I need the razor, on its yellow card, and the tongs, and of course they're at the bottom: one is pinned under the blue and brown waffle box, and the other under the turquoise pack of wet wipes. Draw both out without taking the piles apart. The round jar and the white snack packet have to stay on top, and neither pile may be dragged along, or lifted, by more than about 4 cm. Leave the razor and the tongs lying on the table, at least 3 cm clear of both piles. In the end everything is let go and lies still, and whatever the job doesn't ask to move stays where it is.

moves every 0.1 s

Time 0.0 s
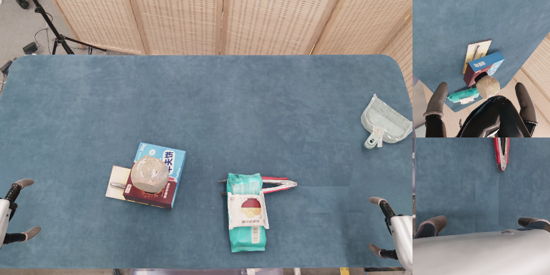C567 R595669267468587537500461592097e616592199 L399661277556571542492454588096e374590202

R492500500502496498463
R485500501503493496463
R474502501505489493488
R465502502508485491500
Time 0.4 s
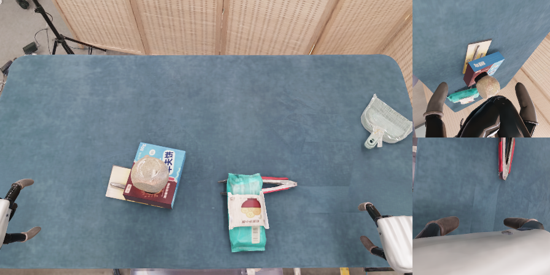C567 R587669268471588538485456589061e616595200 L399661277556571542492454588096e374590202

R457502502509481491500
R454502503510479490500
R452502503510479489500
R451502503510479488500
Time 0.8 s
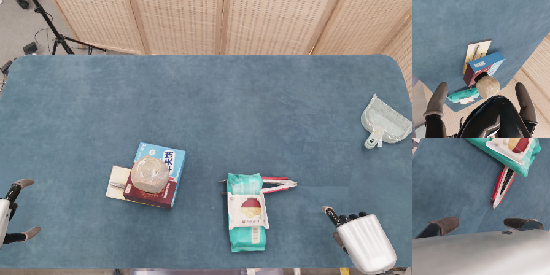C567 R568669268473586543452450572061e614602205 L399661277556571542492454588096e374590202

R449502503510478488500
R448503503509478489500
R448503503509478489500
R447502503510478488500
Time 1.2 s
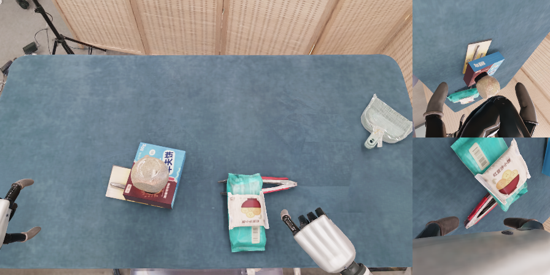C567 R548671269475585547425452545061e612605215 L399661277556571542492454588096e374590202

R445501504510478488500
R442501504510478489500
R439501502510477489500
R437503501510477488500
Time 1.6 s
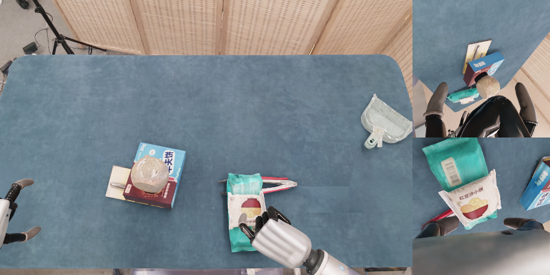C567 R525672271475582551408464512061e606606228 L399661277556571542492454588096e374590202

R436506500510478489500 L507506505498501501460
R434508498509478489500 L513512509495502502460
R434512496509479489500 L525519516492505502464
R435514496509480490500 L531525521490506503480
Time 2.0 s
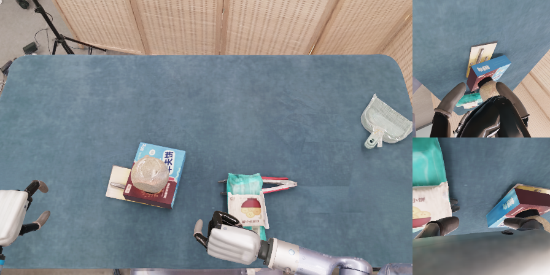C567 R500676270472579554404480480061e594608243 L405667281554577534498461592039e375591208

R436517495508481490500 L539530526487507503494
R436517495508482491500 L542533529486507503500
R436519498507484492500 L544535529486507503500
R437522501507485492500 L544536528486507504500
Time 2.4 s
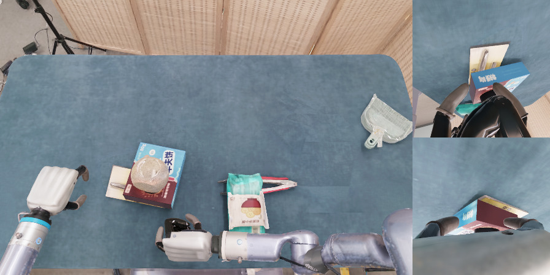C567 R475684270469578555410495457061e574611254 L421681293551585512509481598035e379595224

R445522504505490495500 L537535522487507503500
R452521506504494497500 L530534516488506502500
R463519507502497499500 L520531509491505503500
R470515506 L516527504493504502500
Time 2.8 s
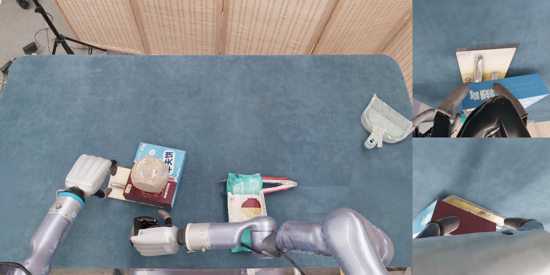C567 R458692273469577556413500451061e556616257 L431694299548588495518496598035e387599237

R479511505 L509520500495503502500
R486508502 L506514500496502501500
R493504501 L503507500
R497502499 L501503499
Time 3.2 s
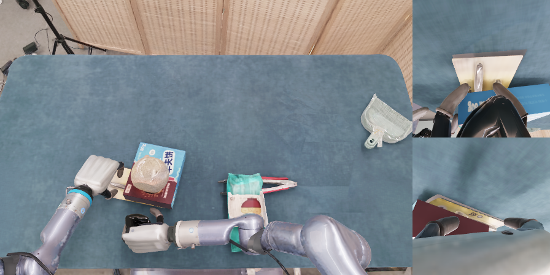C567 R454695274468576556413500451061e549619255 L433699299546588490520500598035e390601239

hold
hold
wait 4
R498502503 L502505500
R497504505 L503509500
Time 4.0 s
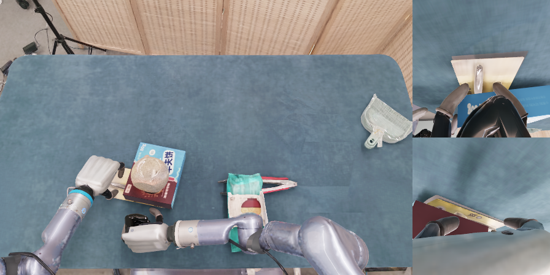C567 R453695275468577556413500450061e548619255 L433700299546588490520500598035e390602239

R497504505 L503509499
R497504503 L502507499
R497503503 L501507500
R497503503 L501506500
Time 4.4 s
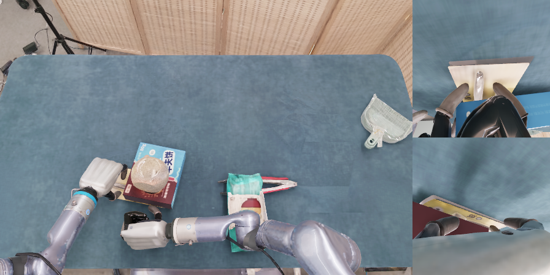C567 R452697276468576556413500450061e546621254 L434703299546588490520500598035e391605239

R497503503 L501505500
R497503502 L501506499
R498502501 L500506498
R499501501 L500505497
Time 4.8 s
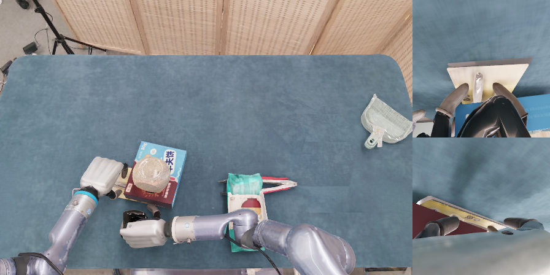C567 R451698277468576556413500450061e544622253 L434704300546588492520499598034e392606239

L500505496
L500505496
L500505496
L500505496
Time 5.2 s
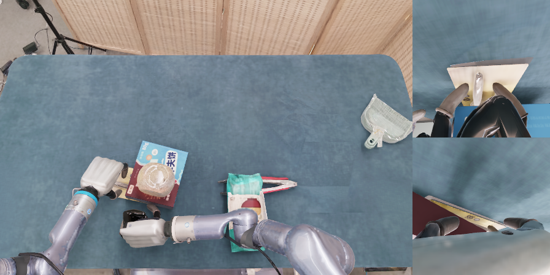C567 R451698277468576556413500450061e544622253 L434704300546588492520498598034e392606239

L500505496
L500505496
L500505496
L500505495
L500505495
L500505496
L500505496
L500505495
L500505495
L500503495498500500494
L500502495498500500494
L499503496498500500488
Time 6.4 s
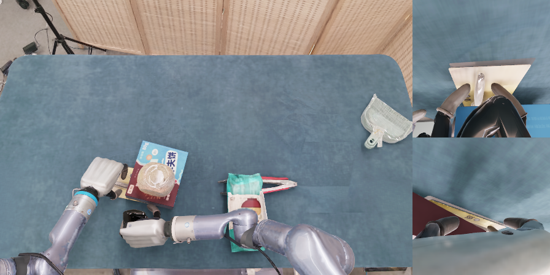C567 R451698277468576556413500450061e544622253 L434704299546588491520499598027e392606239

L500504497499500500491
L500505498499500500488
L500505498499500500491
L499504498499500500493
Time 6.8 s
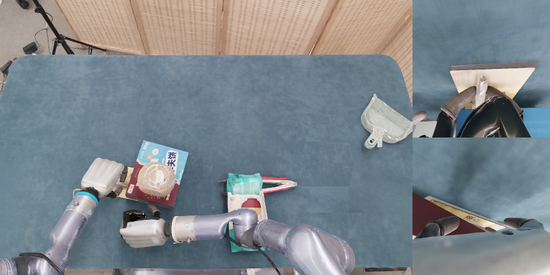C567 R451698277468576556413500450061e544622253 L435705299546588491520500598010e392606239

L499503498499500500495
L499503498
L499503498
L499503498
L499502498
L499501498
L499501498
L500501497
L500501497
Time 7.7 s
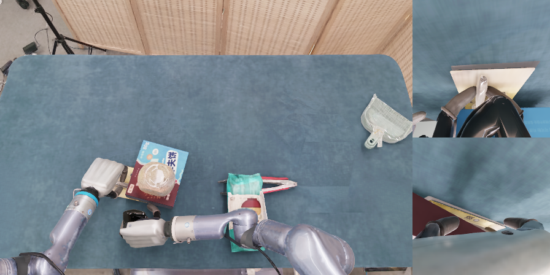C567 R451698277468576556413500450061e544622253 L435705299546588491520500598010e392606239

L500501498
L500502498
L500502498
L499501498
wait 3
L499500496
L499498492500501501496
L498498488500502501496
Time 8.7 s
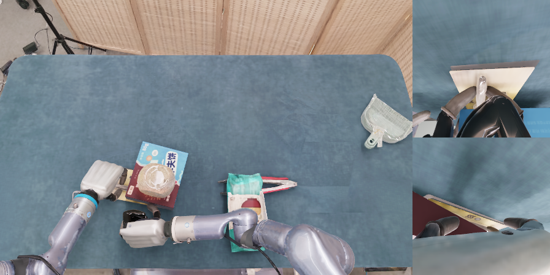C567 R451698277468576556413500450061e544622253 L434705296546588489521501598010e391606238

L496499486501503500496
L495499486501503500496
L495499485501503500496
L496499487
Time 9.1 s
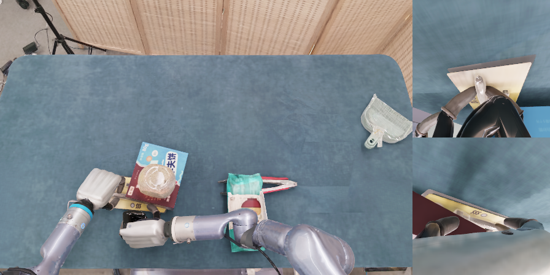C567 R451698277468576556413500450061e544622253 L433705290546588488525500597010e388605235

L497499490500502500496
L498499495
hold
hold
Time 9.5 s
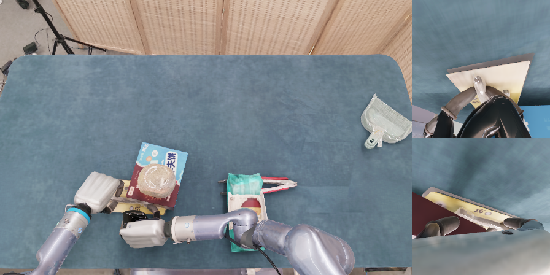C567 R451698277468576556413500450061e544622253 L432705288546588487526501596010e387605234

hold
L499499497501501500496
L499499493501502500496
L498499488
L497499485
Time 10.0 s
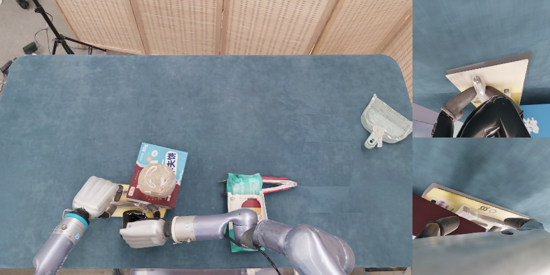C567 R451698277468576556413500450061e544622253 L432705284545588486528500596010e386605232

L496499484
L496500484
L496500485500503500496
L496499485500506501496
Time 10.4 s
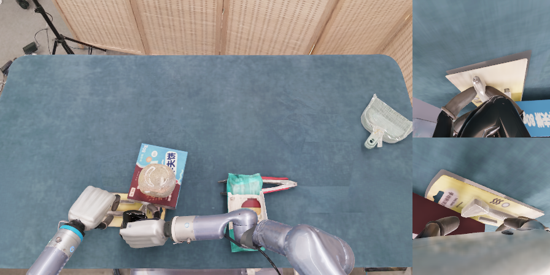C567 R451698277468576556413500450061e544622253 L430705278545588485531501595010e383604228

L495499484501507501496
L495499483501507500496
L494499481501508501496
L492499481500509501496
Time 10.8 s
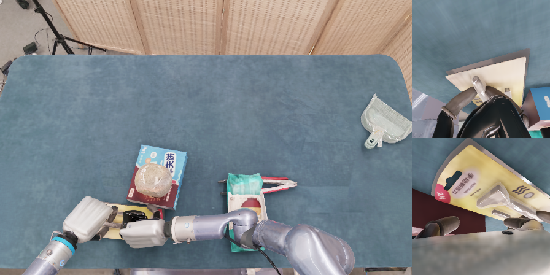C567 R451698277468576556413500450061e544622253 L428705270544588480540501591010e381602225

L492499481500509500496
L492500482501509501496
L494500485502507501496
L495501487501504501496
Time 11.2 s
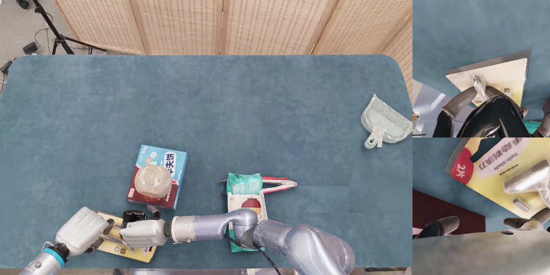C567 R451698277468576556413500450061e544622253 L426705263541588476550500587009e380600223

L496501491
L497501494
L497501497
L498501499
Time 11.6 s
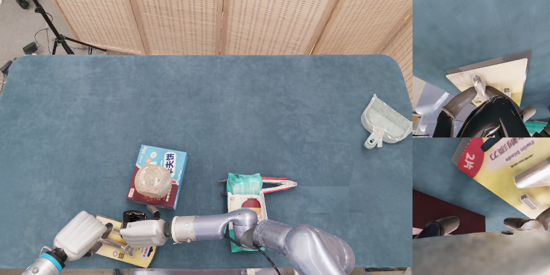C567 R451698277468576556413500450061e544622253 L425705261541588476550500586009e379600222

hold
L498501500
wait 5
R504496496498503501500 L499500500500500500514
R509492492497506502500 L499499500500500500511
R520486485492511504500 L499494500500500500519
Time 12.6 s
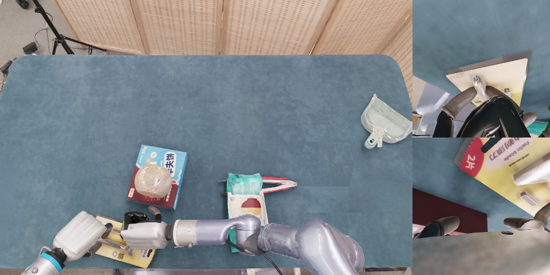C567 R453695275470577557411498455061e551622253 L425705260540588475551501586013e379599222

R528482480489515505500 L499490500500500500515
R537479480486518506500 L503484504501501499514
R543477484485519507500 L505481506502502499510
R547478494485520508500 L512471506502503499522
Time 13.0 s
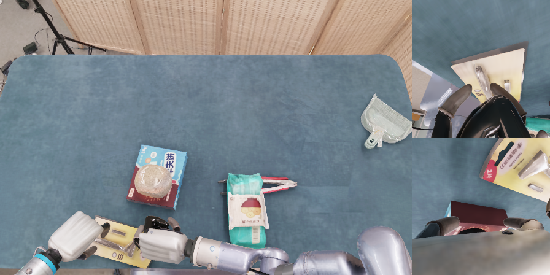C567 R468687269476583550403485480061e574625246 L425699259539588474552502585031e379594222

R549481500485521508500 L519463506502504500519
R550482505486521507500 L530462508502505499526
R549482506487520507500 L538466509502505499520
R549482507488520507500 L546473508501505499525
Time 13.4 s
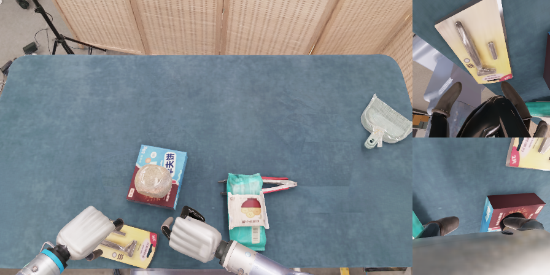C567 R487680271481590540404474512061e592625233 L437687261536589472558502581061e380585226

R549482507488521507500 L550478507501505498520
R550483508488521507500 L551480506501505498526
R550485509488520507500e526482475 L552481505501505498519
R551489511488520507500e522480479 L552481507501504498510
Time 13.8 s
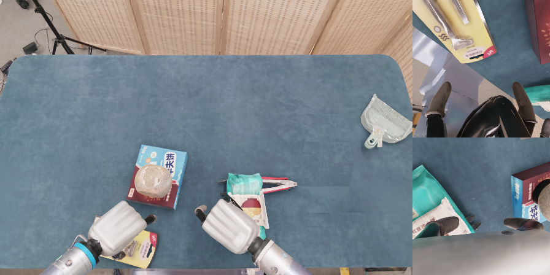C567 R507674274482594528415470544061e603619221 L456680262533589470565502576088e385586236

R551491512488520507500 L552481507501504498500
R551495514489520506500 L551482512501505498500
R550497515489520506500 L550484517501505499500
R550500516488520506500 L545487527501505499500
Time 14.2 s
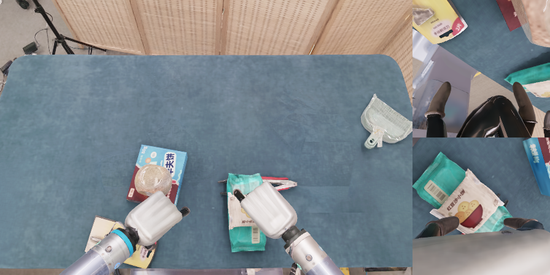C567 R527672280479596516435473571061e609612214 L475675267531589467571502571089e397587249

R549501517489520506500 L542490532501505499500
R545508521489520506500 L535493540502505500500
R541514525489519506500 L534495540501506499500
R535522529489519505500 L531497542501506499500
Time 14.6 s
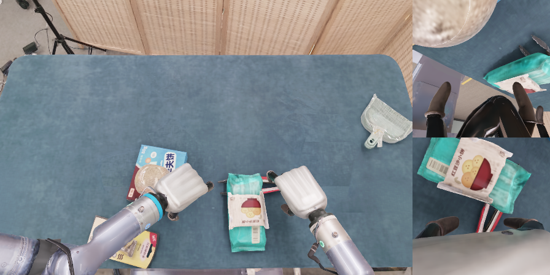C567 R545677289473596506461483591061e611608215 L488674284529589465575501566089e409582257

R529526531489519505500 L532497541501506499500
R518530528490518506500 L531505539501506500500
R512533525491517505500 L530513537501506500500
R503531516492513505500e483515523 L524525526501506499500
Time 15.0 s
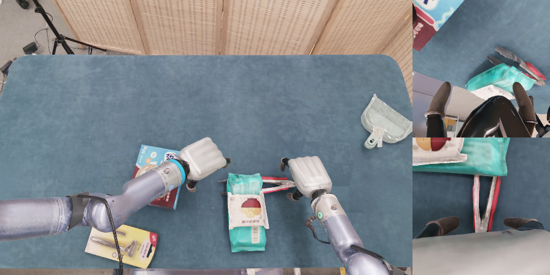C567 R553690299466594499488496599061e607612223 L498678300525590464580501560089e417587260

R498525510494510504500e485513519 L519532517501506499500
R496517504496506502500 L511532507500504499500
R496511502498504501500 L508524504500503499500
R497505501 L506515503
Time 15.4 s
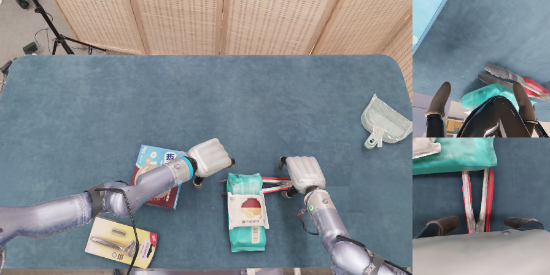C567 R553697301463593498496501600061e603615228 L501691304523590462583502555089e419603258

R498502500 L505508502501501499500
L504501502
L504498501
L504496502
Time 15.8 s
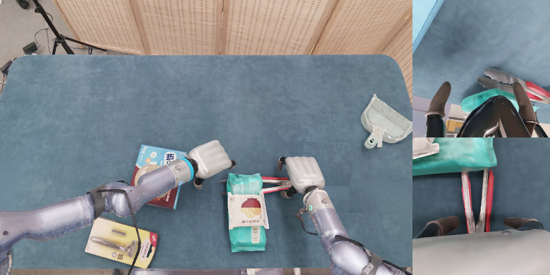C567 R552697301463593498497501600061e602616228 L502693304523590462584502555089e419607257

L504496502
L504496503
L504496502
L503497501
L502498501
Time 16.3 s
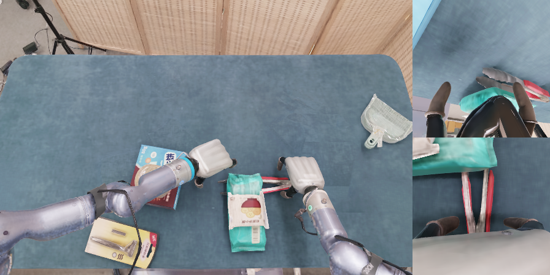C567 R552697301463593498497501600061e602616228 L502692304523590463584501555089e419607257

hold
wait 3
R498505500 L502502498
R497509500 L503503496
R497510499 L504503495
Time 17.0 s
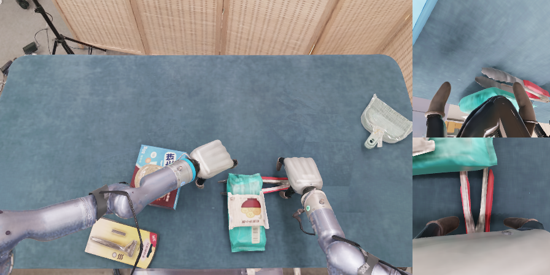C567 R552699301463593498497501600061e601617228 L503693304523590463584500555089e419607257

R498507499 L503502497
R498507499 L503502497
R498507499 L503503496
R498507499 L504503496
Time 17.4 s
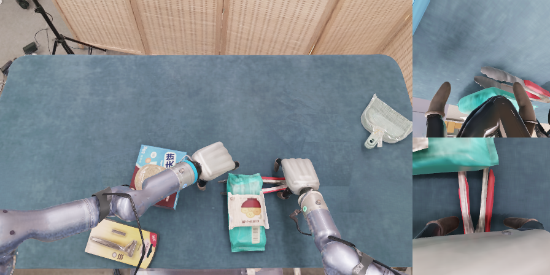C567 R551702301463593498496501600061e600619228 L504694303524590463584500555089e420607258

R499505499 L503502497
R500503499500500500480 L502501497
R500502499500500500480 L502502497
R500502499500500501460 L502502497
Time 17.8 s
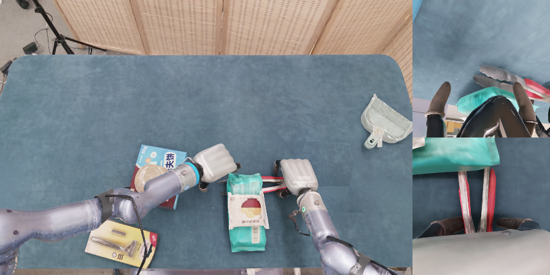C567 R550703301463593498496501600036e599620228 L505694302524590463584500555089e421607258

R500501499500500501462 L501501498
R501501499499500500476
R501501500499500500477
R501500500500500500477
